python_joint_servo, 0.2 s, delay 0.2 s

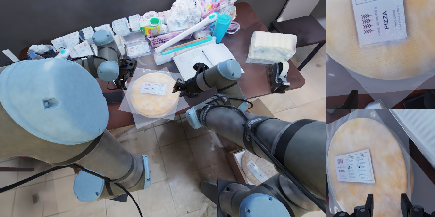R joints -54 -106 -128 -7 116 52, 456 26 102, 11 58 -80, -13 -79 -60, 41. L joints -70 -102 -118 -50 89 119, 507 317 75, -1 -4 -100, -99 15 0, 88. Camera 80 -10 760, 39 14 -91, 15 -98 -8
right.servo_j([-0.944, -1.854, -2.238, -0.128, 2.023, 0.901])
right.gripper.move(0.041)
left.servo_j([-1.220, -1.786, -2.056, -0.869, 1.554, 2.073])
left.gripper.move(0.088)

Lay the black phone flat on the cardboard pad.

right.servo_j([-0.932, -1.712, -2.272, -0.258, 1.914, 0.859])
right.gripper.move(0.088)
left.servo_j([-1.157, -1.712, -2.070, -0.918, 1.558, 2.027])
